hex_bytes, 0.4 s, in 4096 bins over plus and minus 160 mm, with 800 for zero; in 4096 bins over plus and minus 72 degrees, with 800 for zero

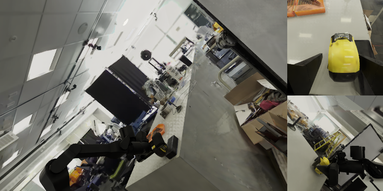R -220 291 782, 28 72 64, 92 0 -40, 71. Camera 342, -8 7 99, 65 76 0

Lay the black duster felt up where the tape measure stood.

80B8007708008008012FA
